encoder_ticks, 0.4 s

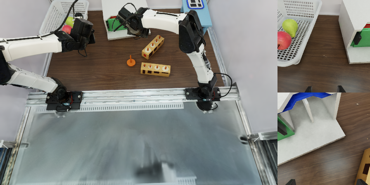R joints 54 130 114 -54 38 63, 384 -46 119, 66 -15 -74, -25 -97 -3, 74. L joints -44 73 44 -15 -43 -32, 317 255 171, 85 12 -51, 13 -99 -2, 29. Camera -291 -23 746, 39 -1 -92, -3 -100 0
2663,3530,3349,1433,2479,2764,74,1544,2880,2548,1880,1556,1684,29

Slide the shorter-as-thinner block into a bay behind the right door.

2698,3512,3323,1232,2524,3055,75,1544,2880,2548,1880,1556,1684,30
